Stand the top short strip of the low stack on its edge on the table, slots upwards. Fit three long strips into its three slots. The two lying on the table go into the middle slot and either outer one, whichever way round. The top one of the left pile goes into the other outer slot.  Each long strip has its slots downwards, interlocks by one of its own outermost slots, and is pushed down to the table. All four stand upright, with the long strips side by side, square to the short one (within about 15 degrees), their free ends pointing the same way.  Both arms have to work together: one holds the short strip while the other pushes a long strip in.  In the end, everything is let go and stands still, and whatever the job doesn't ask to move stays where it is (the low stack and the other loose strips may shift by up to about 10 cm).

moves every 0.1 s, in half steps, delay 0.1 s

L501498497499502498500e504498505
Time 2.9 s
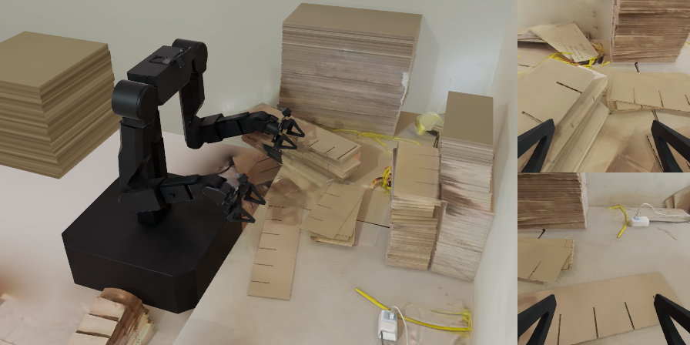C534 R502774592587537468466499406099e389784621 L543770698587535466464498407099e439784751

L506486487498508494500e520496518
L511478477495514493500e540488539
L514472469498522490500e559478563
L516468462498528488500e577466576
L515474465498530490500e588452589
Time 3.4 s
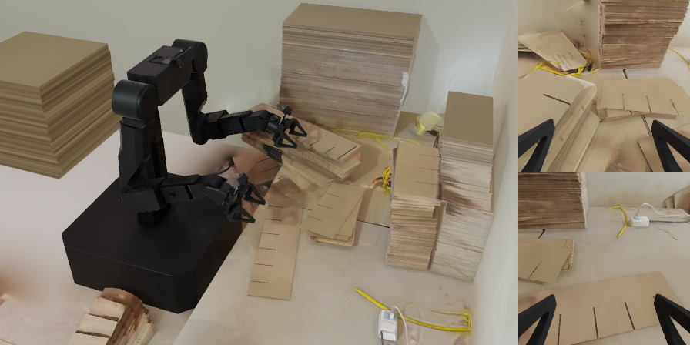C534 R502774592587537468466499406099e389784621 L544766693584528454453495412099e446780759

L511488472502530493500e591434599
L510500488506530498500e595416603
L512514509508526505500e592400605
L519528535512518509500e583382604
L525538563517510513500e572370597
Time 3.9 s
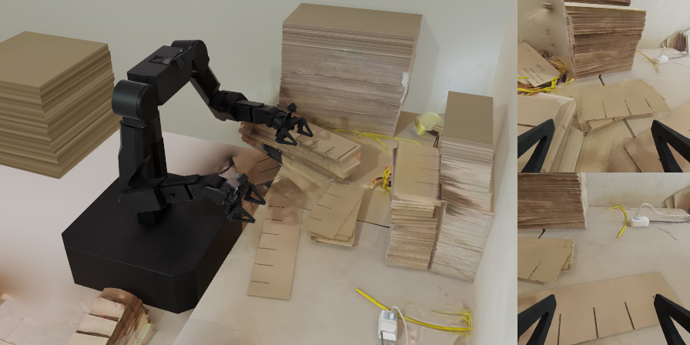C534 R502774592587537468466499406099e389784621 L546763690570526434433493426099e468761784

L530546593521500516500e557358592
L534540622521490516500e543352582
L536538644523482517500e526352571
L536528662523476515500e511358560
L533518671522472513500e499366549
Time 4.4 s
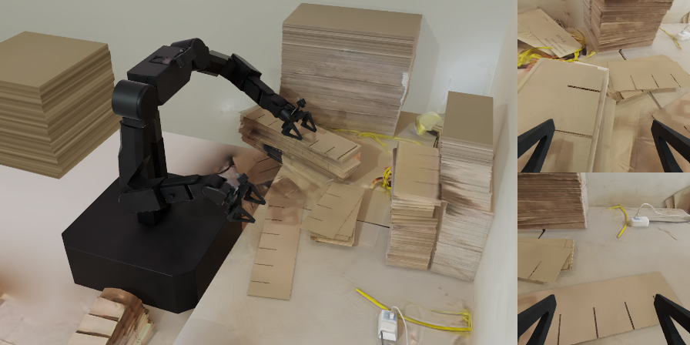C534 R502774592587537468466499406099e389784621 L553772716568545442439491421099e479727804

L527508673521468511500e489378540
L521498661518468508500e483396530
L512492636515472505500e482416521
L504492605511478502500e484440514
L503494565507488502500e488464509
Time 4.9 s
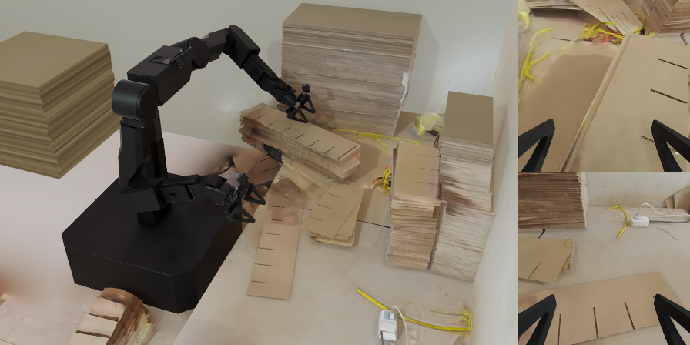C534 R502774592587537468466499406099e389784621 L558772754576557467462498408099e477701813

L500500528e495486504
L502502510
L500502506
L500500506
L500502506
L500502506
L502500506
L499502504
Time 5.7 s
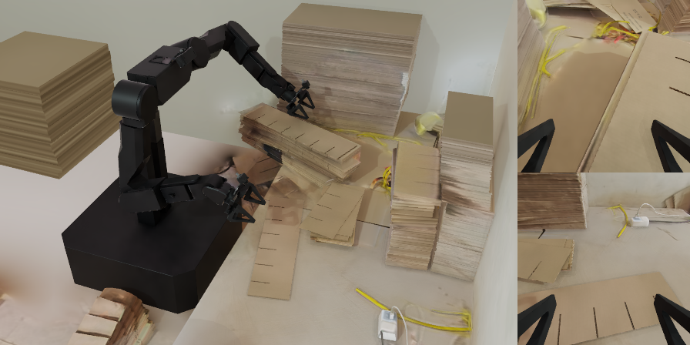C534 R502774592587537468466499406099e389784621 L558771759576558471465500406099e476698814

L499502504
hold
hold
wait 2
R507500506500498500500e504500494
R527498520501490497500e515498482
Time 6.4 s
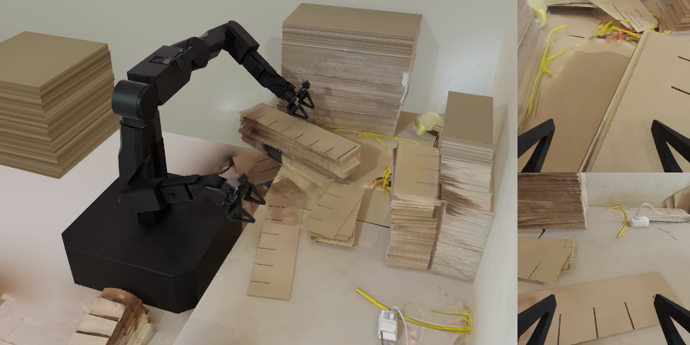C534 R502774592587537468466499406099e389783620 L558771760576558472465500406099e475697814

R552498543503478497500e530494461
R578498561503468497500e551488436
R592498571501462497500e568480418
R592510581503458501500e575470409
R585528580500456506500e579458401
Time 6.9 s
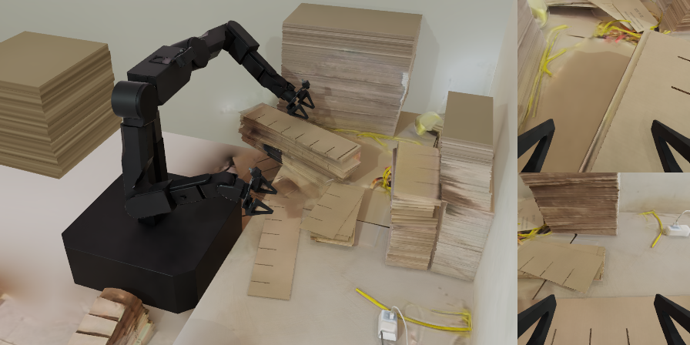C534 R517773607594534491489506401099e398781609 L558771760576558472465500406099e475697814

R572544567496458512500e581446396
R558560547492464520500e579434396
R542574521490470525500e576424400
R530584489488478526500e568416407
R517590447485486529500e558410413
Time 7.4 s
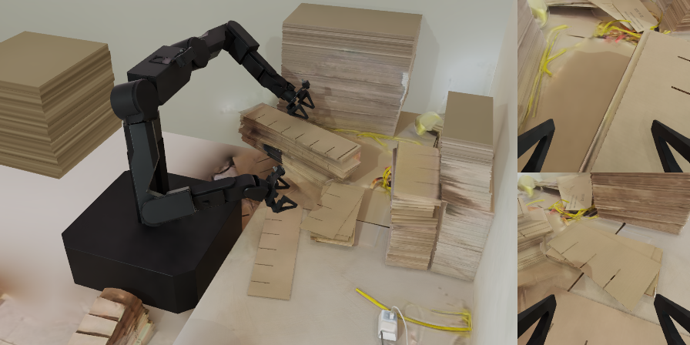C534 R532783624587544524523508403099e417767586 L558771760576558472465500406099e475697814

R505590415484494531500e548408421
R499580387481504528500e538408429
R493566375481508524500e529414440
R486552373484510521500e519424453
R485538378485514518500e512436462
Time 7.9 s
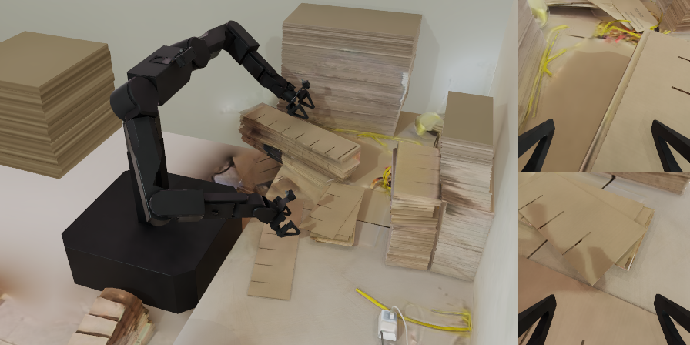C534 R532800605574564522524505403099e428747569 L558771760576558472465500406099e475697814

R488526398488512513500e507452472
R494512436492506507500e505470483
R497504463495504504500e502484493
R498500482
R502498487
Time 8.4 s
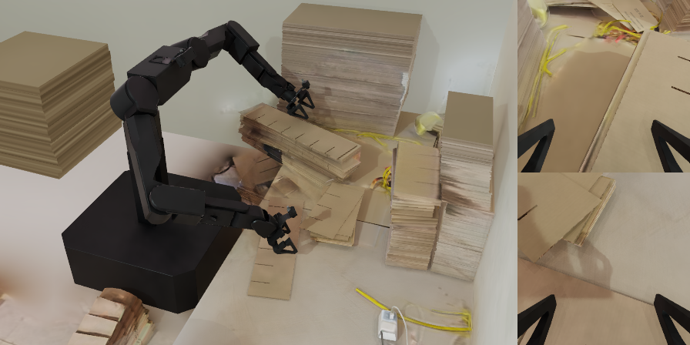C534 R530805590570570513518501402099e429738564 L558771760576558472465500406099e475697814

R502498487
R502498487
R502498487
R500498487
R498500490
R498500494
hold
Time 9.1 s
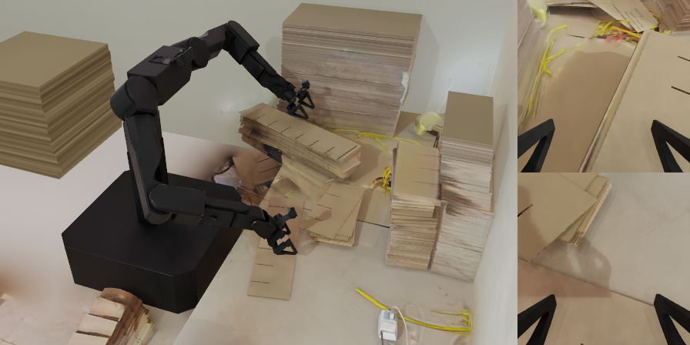C534 R530805589570571512517500402099e429738564 L558771760576558472465500406099e475697814

hold
hold
R501506502499500498460 L497510499500500500460
R499514503499500498460 L495520498500500500460
R496524501499500503460 L492530495500500500460
R493530505501500502460 L491534493500500500460
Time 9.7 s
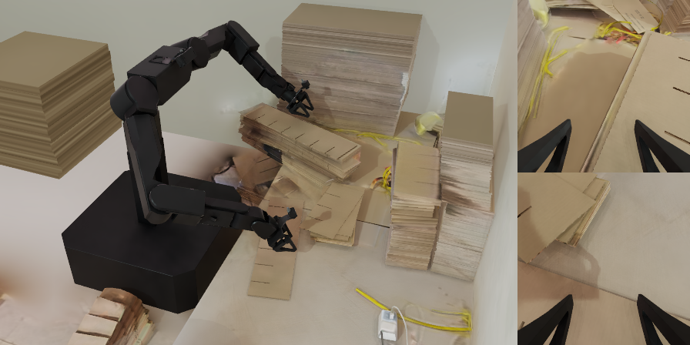C534 R530805588571570512517500401057e429738564 L559772760577557472466500406056e476698814

R494532507501500502460 L486540484499502503460
R494532513501500502467 L482538479501502502468
R495534517501498502486 L478528474500502500487
R494536524 L469522462
R491534522 L475512460499506503500
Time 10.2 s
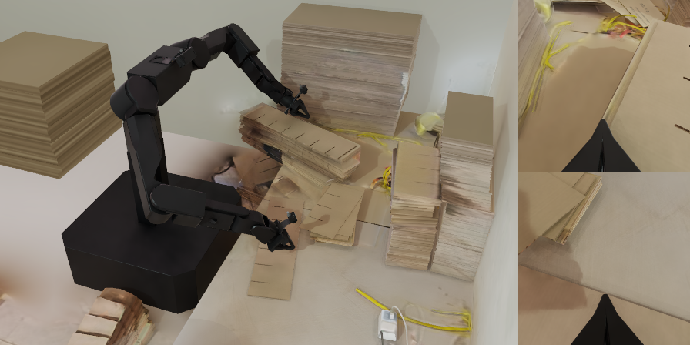C534 R531808585571569510516499401000e430738564 L557778761578557475469502405000e477701813

R489528521 L482506462497508503500
R491522522 L490502472496506499500
R491522522 L494502477
R491522522 L492504479
R491522522 L492506477
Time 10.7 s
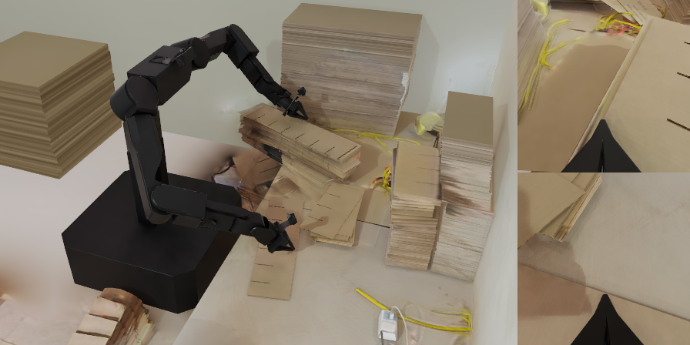C534 R531809585571570510516499401000e430739565 L555778759578557474468501405000e477701813

R494516519 L493504481
R499506509 L495502487
L499500496
hold
hold
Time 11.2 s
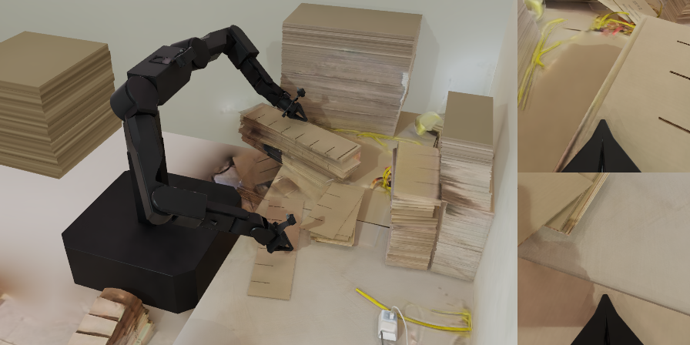C534 R530811588570570512517500401000e430740566 L554779757577557472466500406000e477703812

hold
R496512501 L495510493
R492522503 L492518490
R487532505 L484526487
R485534506 L483524487
R474524510 L479516482
R462516512 L474510475
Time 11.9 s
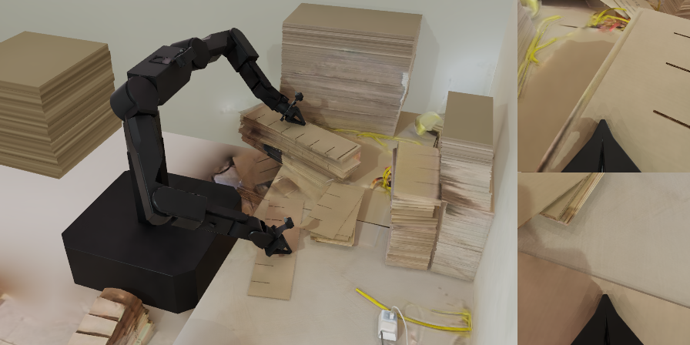C534 R529815589571569512517499401000e429742567 L552783754578556472466500406000e478706812

R440516522 L468510471
R424516526502498506500 L466512470
R417516524502498506500 L466514470
R417514524500496506500 L465514468
R417514524500496506500 L465516468
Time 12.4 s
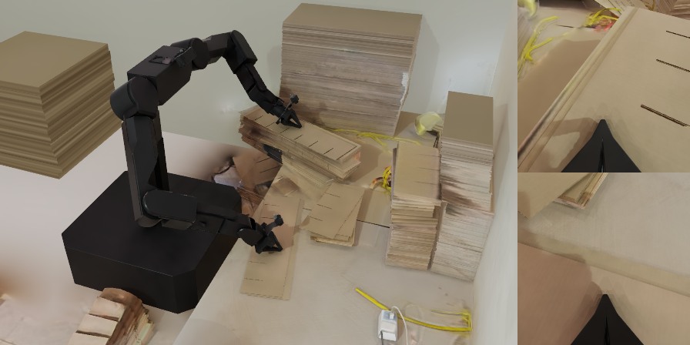C534 R519815592573568510515499401000e422743565 L547783749579555473467501406000e478708811

R420514525502498506500 L463518469
R418514526502496506500 L468498476500502506500
R419514528500496506500 L472478482500502506500
R424514524500498506500 L483460489
R428514524503496508500 L496446499
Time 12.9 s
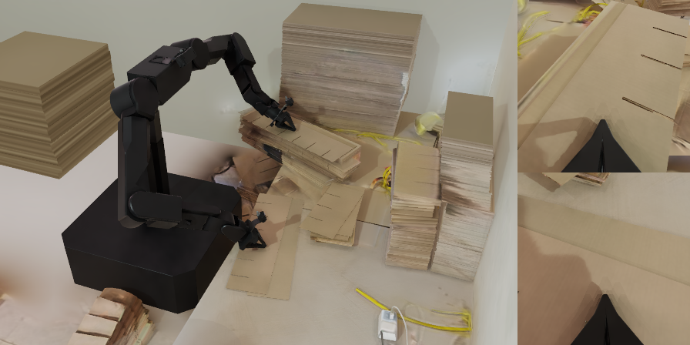C534 R506815597573568510515498401000e412743562 L540782742577558471465499406000e479710811

R448514515503496508500 L504460511
R465514509500498506500 L511472507
R478512504 L513484506
R477514506500498506500 L512486509
R476514505500498506500 L512486509
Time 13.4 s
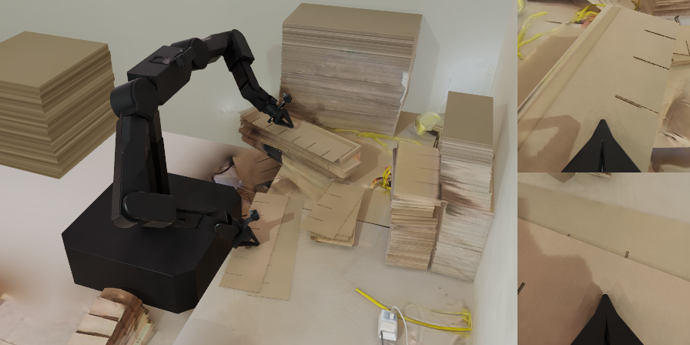C534 R501815599572568511516499401000e409742561 L538779742576559471464500407000e478707812

R476512505 L512486509
R479512501 L512488509
R483512500 L507492506
R487510500 L503498503
R487510500
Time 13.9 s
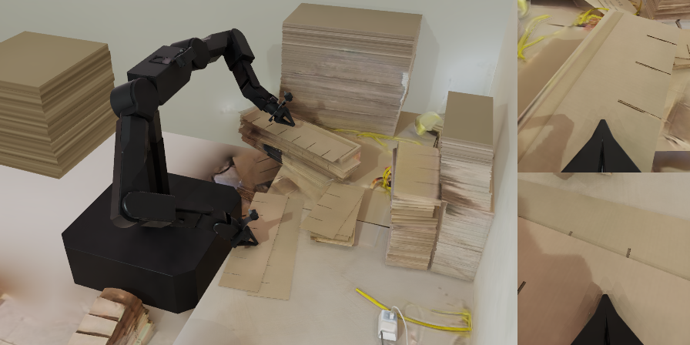C534 R500815599572569512517499401000e408742561 L540777743577558472465500406000e478707811

R487510500
R489510500
R489510500
R489510500
R489510500
R489510500
R489510500
R489510500
R489510500
R489510500
R489510500
R482510502 L486502480490496502540
R476510505 L474504458478494504540
R470510507 L445506407460494506530
R471510508 L420516374447492511510
R479488506 L406518353439494514500
R484468504 L408512359437492515500
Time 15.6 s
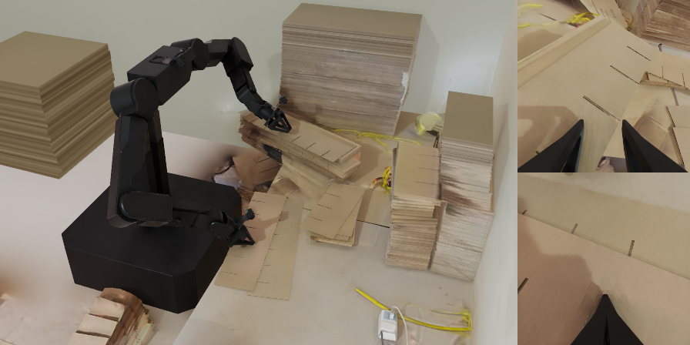C534 R496815601571569511517499401000e406741561 L532777728579551465477472407038e478718808

R509446495 L411520368438490512500
R540424492502500493500 L411530373438488512500
R586418479502500489500 L409550380442488517500
R623414463499500485500 L417562390446486516500
R644428445496506484500 L424586404452484515500
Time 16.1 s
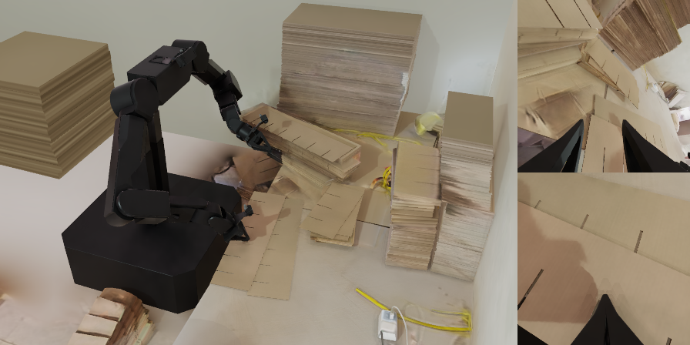C534 R495811601565575515520502402000e407738559 L513781696580532450489425434039e469751795

R642448450499506485500 L422602409454486515500
R633470456498504490500 L416616411459488515500
R635476449498506490500 L417622413461488516500
R620478450498508490500 L417620413463490516500
R599478457498508490500 L418618415467490514500
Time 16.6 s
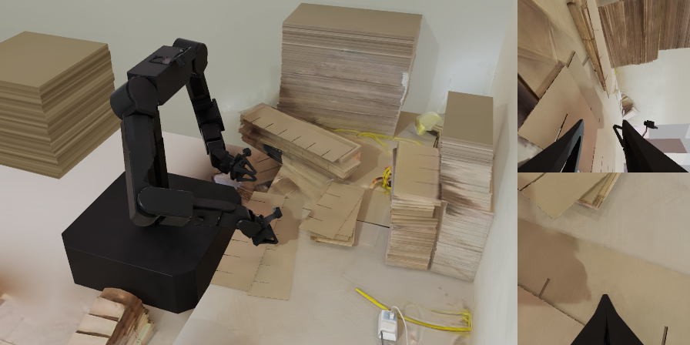C534 R519809593566574514520501402000e421738562 L498798673585514449502403477039e451774774

R566472471498506490500 L432600436479492512500
R548464480499506492500 L444580452488496509500
R537460491501504491500 L462544478
R540458492500502489500 L474530493506502504500
R538458493500502489500 L479510495
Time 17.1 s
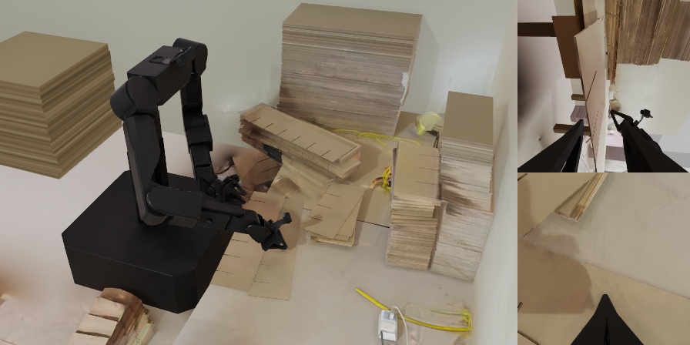C534 R525811589566574512518500402000e427739564 L489813662588509453508400496039e442782757

R540458492500502489500 L480504492
R530468500501500491500 L478504493
R519480499 L478504493
R506494498 L483502494
R504496499 L490500495
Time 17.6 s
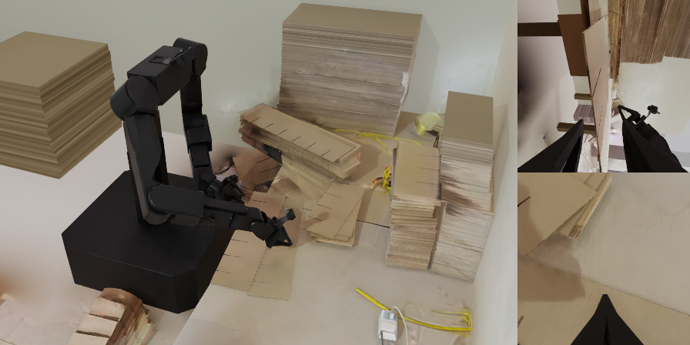C534 R529807588569571512517499402000e428738564 L487814661587511452509401494039e441782757

R504496499 L496498495
R503496501 L497498497
R503496501
hold
hold
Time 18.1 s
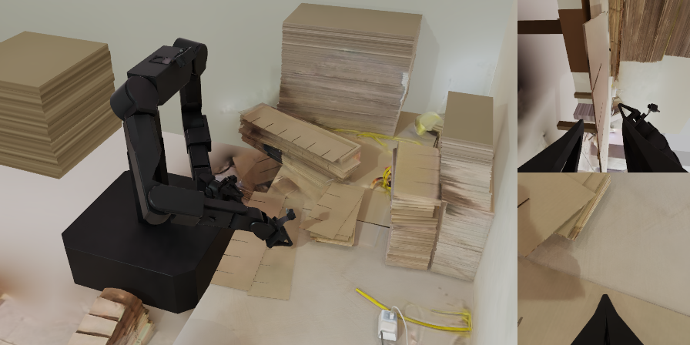C534 R529806588570571512517499401000e428738564 L486814661587511452509401495039e441782757

hold
L518506491500502500500
L534512481
L554518474
L574512469
L565506478
L550506492
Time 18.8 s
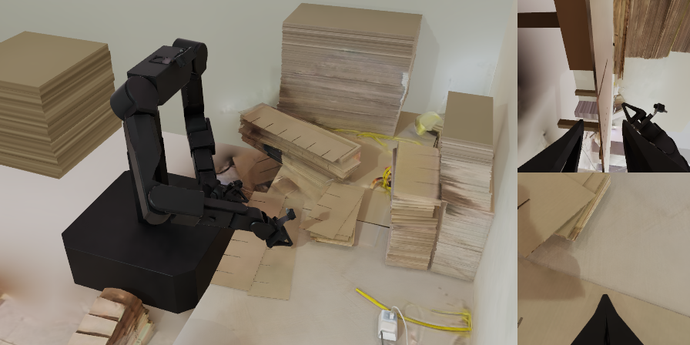C534 R529806588570571512517499401000e428738564 L492816655585511449510401494039e445783752

L536510500
L532510499
L530500500498498501461
L525496504497496499461
L519498510500496500476
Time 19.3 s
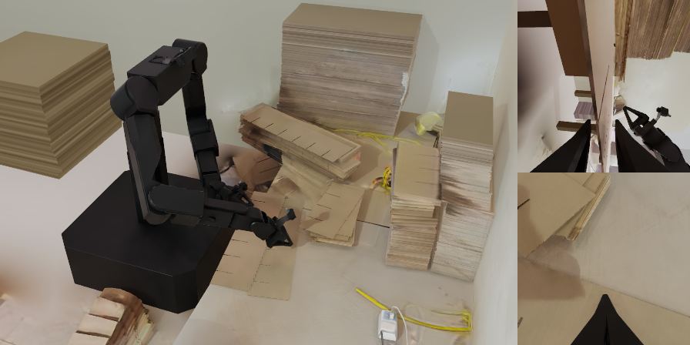C534 R529806588570571512517499401000e429738564 L496817652585511449510401494014e447783749

L516500509
R497522499 L515504512
R494544500 L515502512
R487560498 L503492514497498492500
R479562495498502505500 L491482516492498484499
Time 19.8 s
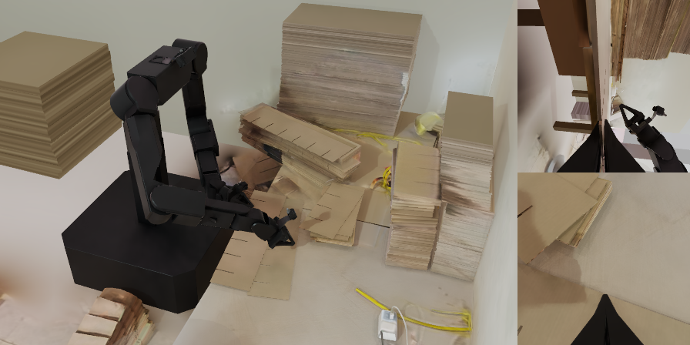C534 R531807589572568513518500402000e430739565 L496815652586509449508400497001e447783749

R469564496496502508500 L473490519497510486499
R464568500497500510500 L457510522504520494499
R460556508498500507500 L449508529506528493499
R453548506498500507500 L453500528505530496499
R436538517500498506500 L462492518503528497499
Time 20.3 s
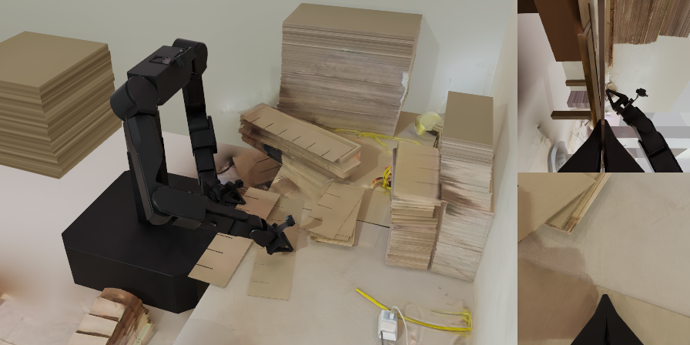C534 R529814589572568512516500401000e429742566 L487814655578502437500400497001e447782755

R424526524500498506500 L468492516501524497499
R414518521499498504500 L483496513502512499499
R413516519498496505500 L498496511
R415518523500496506500 L504492505
R415516525499496504500 L507494506
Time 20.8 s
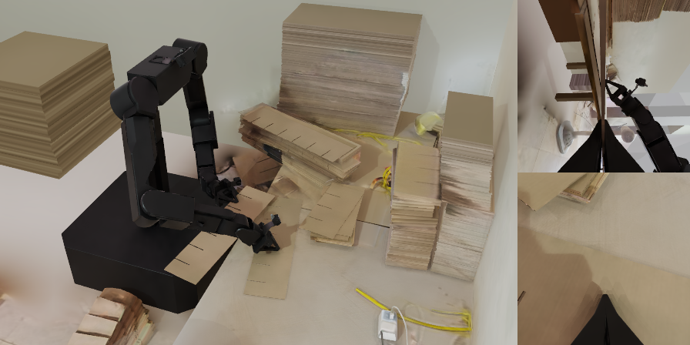C534 R517816594572568511516500401000e420743564 L481814657569502428498400495001e449780761

R415516523 L505496507
R413516523500498506500 L505496507
R419516523500498506500 L504496505
R425514523499496504500 L503498503
R446514516499496504500
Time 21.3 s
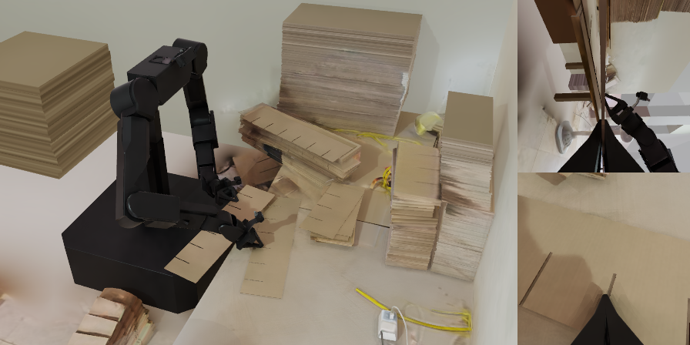C534 R503816598572569511516500401000e411743562 L481813657569501427498400496001e449780762

R464514507500496506500
R475514501
R477512496
R477512496
R477512496
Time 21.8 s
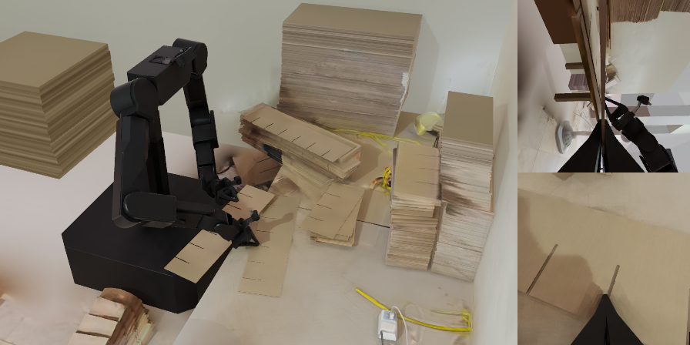C534 R501816599572569512516500401000e409743562 L481813658569501427498400496001e449780762

R480512497
R484512502
R487510500
R487510500
R489510500
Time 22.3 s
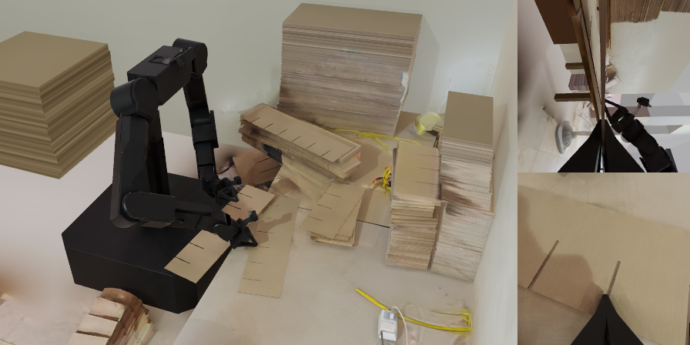C534 R499816599571569512517500401000e408742561 L481813658569502428498400496001e449780762

R491510499
R492508503
R492508503
R494508502
R494508502
R494508502
R494508502
R494508502
R494508502
R494508502
R494508502
R494486502
R494464500
R522452490
R560440482502500493500
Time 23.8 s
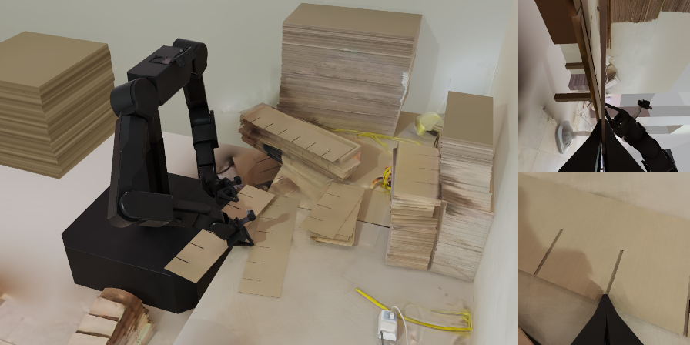C534 R495816599567573512518500402000e408741560 L481813658569502428498400496001e449780762

R611444466500502489500
R648450444499504485500
R667458432497506486500
R663462432498506488500
R640468436498508488500
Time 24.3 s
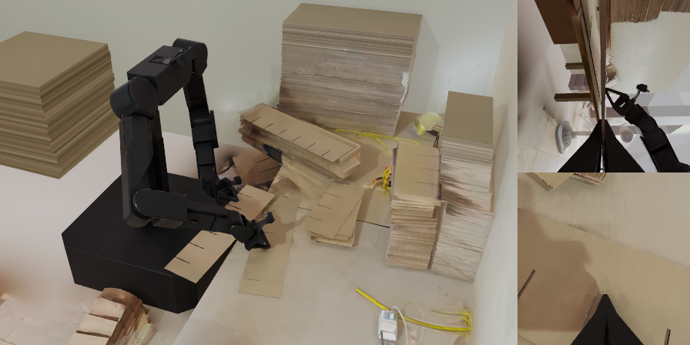C534 R513814593566574515521501402000e418740562 L481813658569502428498400496001e449780762

R621476441497510491500
R580496462499508492500
R556506477500506489500
R533512490499504492500
R523518494
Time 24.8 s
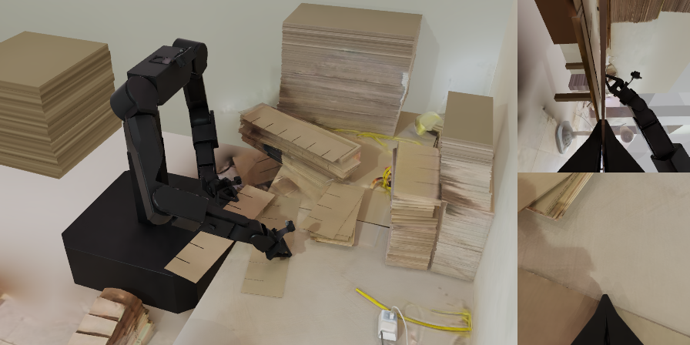C534 R529816585570571514519501402000e431741566 L481813658569502428498400496001e449780762

R499520503
R479524506
R500500500500500500500
R500500500500500500500
R502502493
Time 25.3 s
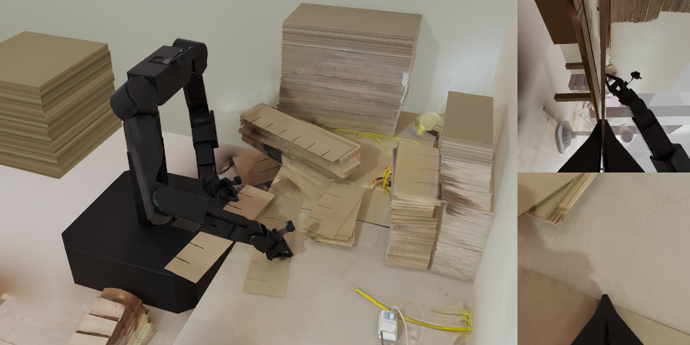C534 R529816585572569513518500402000e431742567 L481813658569502428498400496001e449780762

R503502497
R503502497
R503502497
R501484497
R501468497
R503456497500502500500
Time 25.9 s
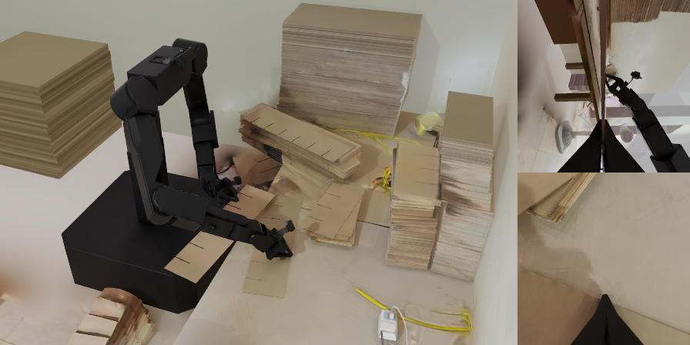C534 R529816585570570512518499402000e431741567 L481813658569502428498400496001e449780762

R512446498500502500500
R537448508502508510500
R557448511501514521500
R574452511500518528500
R586452515499520532500
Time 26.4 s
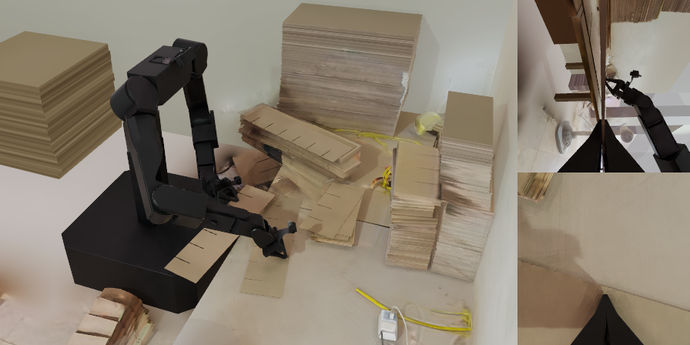C534 R525816583553585505508500400000e432739566 L481813658569502428498400496001e449780762

R581456511498518524500
R572462504497516516500
R545482496498510507500
R537490495499504496500
R531482497500502494500
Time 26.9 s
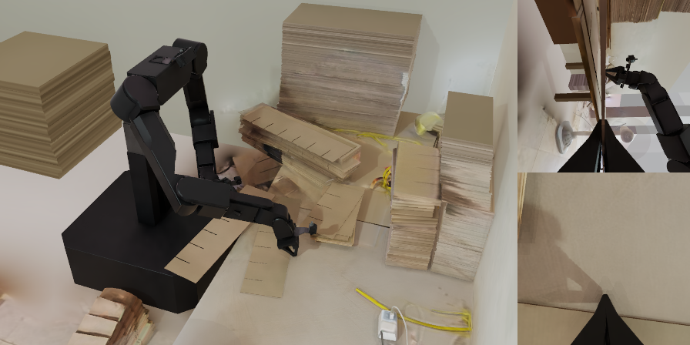C534 R532817586532595498496499400000e448738574 L481813658569502428498400496001e449780762

R531478497502502493500
R533474498501502491500
R532472499499504492500
R530472502500502494500
R532472505502500493500
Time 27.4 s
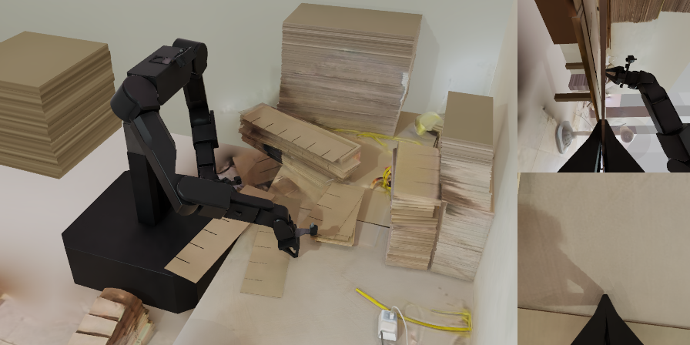C534 R533817585532595498496499400000e448738574 L481813658569502428498400496001e449780762

R525478504500500494500
R520480503
R515482501
R511486502
R507492502
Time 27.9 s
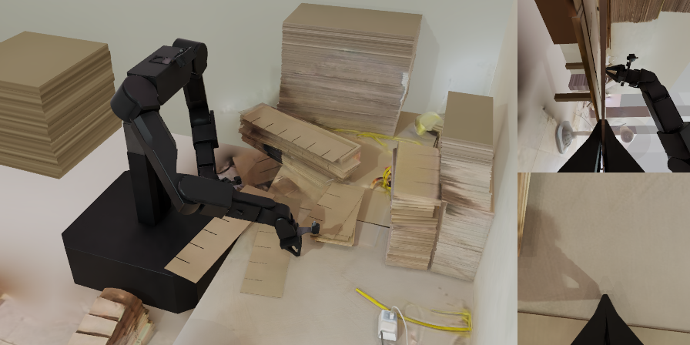C534 R535816585534594497496499400000e449737575 L481813658569502428498400496001e449780762

R501498504
R501498504
hold
R495506504
R489512506
R484518508503498501500
R479522508
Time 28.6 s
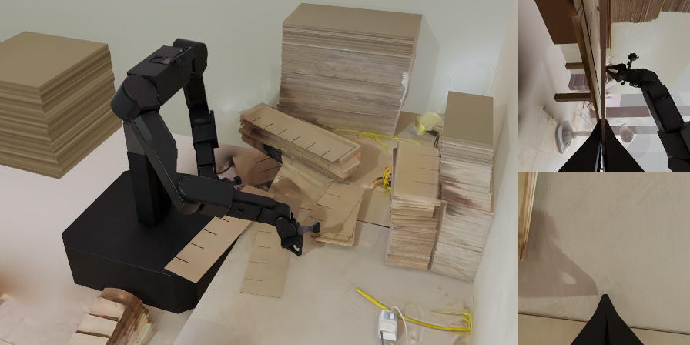C534 R536815585535594497496499400000e449737575 L481813658569502428498400496001e449780762

R463522505
R447524511
R433522514
R430516506
R433512508
